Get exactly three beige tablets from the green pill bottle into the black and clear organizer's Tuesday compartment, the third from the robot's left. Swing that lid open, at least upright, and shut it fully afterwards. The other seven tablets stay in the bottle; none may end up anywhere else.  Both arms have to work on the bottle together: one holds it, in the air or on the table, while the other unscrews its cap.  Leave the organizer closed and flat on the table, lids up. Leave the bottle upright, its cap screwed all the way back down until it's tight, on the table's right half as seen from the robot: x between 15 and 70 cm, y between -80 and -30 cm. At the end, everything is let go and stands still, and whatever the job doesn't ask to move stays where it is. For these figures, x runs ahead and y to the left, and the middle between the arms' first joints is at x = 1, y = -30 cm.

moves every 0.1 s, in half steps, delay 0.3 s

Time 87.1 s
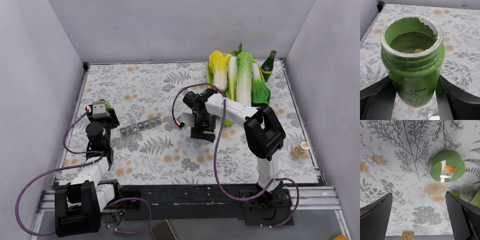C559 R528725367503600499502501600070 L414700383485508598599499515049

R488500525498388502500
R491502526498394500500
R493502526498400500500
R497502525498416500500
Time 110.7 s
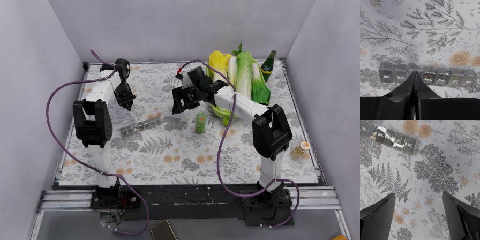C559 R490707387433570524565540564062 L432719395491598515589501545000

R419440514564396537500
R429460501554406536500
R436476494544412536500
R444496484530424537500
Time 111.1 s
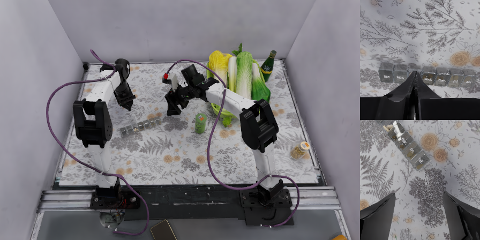C559 R480709391421561506525524594062 L432719395491598515589501545000

R450506481519434537500
R457506480511446535500
R462500481506454533500
R467480488506466529500
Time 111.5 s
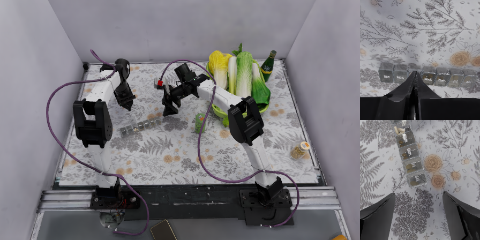C559 R472714393417554485488509599062 L432719395491598515589501545000

R472464491507474527500
R478448492507480525500
R481440496507484523500
R481440498505486524500
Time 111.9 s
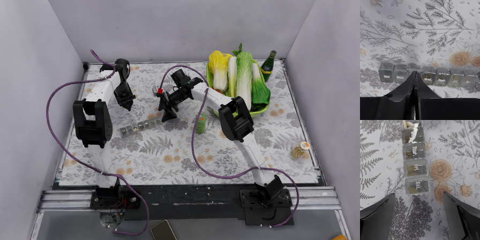C559 R468724391418549472472508596062 L432719395491598515589501545000

R483444497504488522500
R485448497504490520500
R485448497503490518500
R487452498503492518500
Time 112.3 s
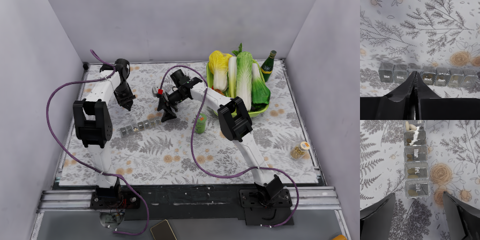C559 R467724391417547470469506595062 L432719395491598515589501545000

R489458498503494514500
R497478494500496508500
R500486498
R500488502
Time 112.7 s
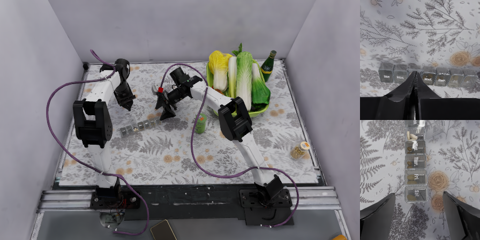C559 R466720391416543468466503594062 L432719395491598515589501545000

R501490504
R501492504
R501492504
R501492504
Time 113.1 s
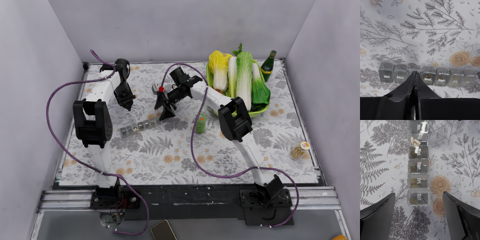C559 R465719390415541466464504593062 L432719395491598515589501545000

R503494504
R502494502
R500494500
R500494500
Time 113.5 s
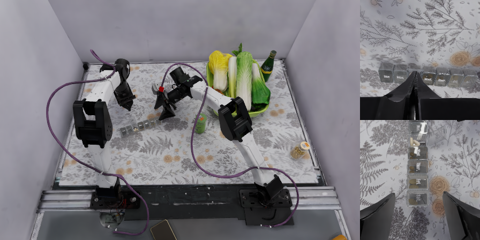C559 R465718390415541466464503593062 L432719395491598515589501545000

R502494500
R502496502
R502496500
hold
R502504500
R502508500
R500508502
R494512503502500500500 L501502504502500500500
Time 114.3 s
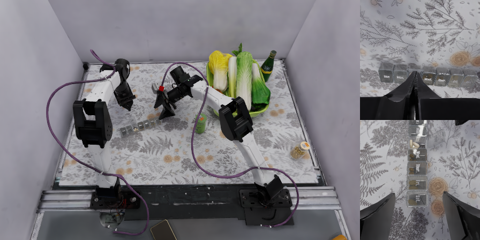C559 R465717390415540466464502593062 L432719395491598515589501545000

R489514504504500501500 L500506508504502499500
R478530500 L500518510
R468548494 L498528513
R464562484 L497542507
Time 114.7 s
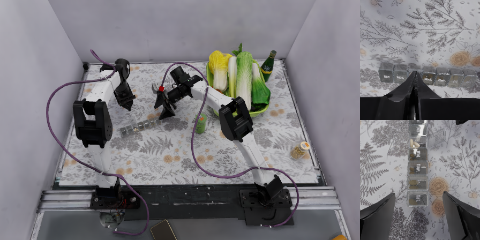C559 R465717390415540466464501593062 L432719395491598515589501545000

R463570479 L496556501
R472572483 L495566493494504501500
R480570490495500497500 L495570493492504502500
R487564496495502497500 L494566491492504502500
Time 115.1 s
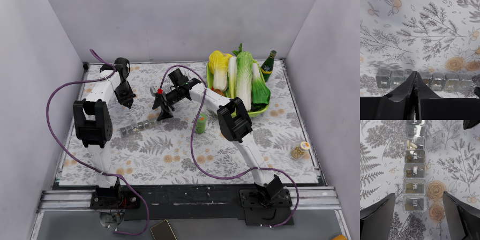C559 R462720389414540467464498593062 L433719398491598520589499545000

R491564498493502495500 L494564491490504500500
R495570495491502494500 L493560487488504500500
R497570493490500492500 L493558483486502501500
R496566491490500492500 L492552481486502501500
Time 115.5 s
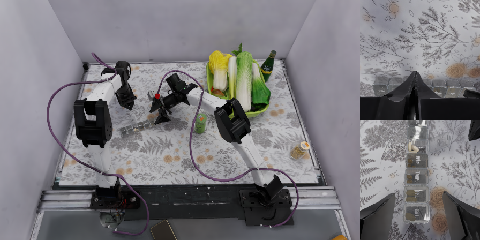C559 R459723388414539467463496593062 L433723399491597521590498544000

R498564490490500492500 L492548479486502501500
R496560491490500492500 L492544479488502500500
R496558491490500492500 L492544479488502502500
R498558490490500492500 L493542475488500502500
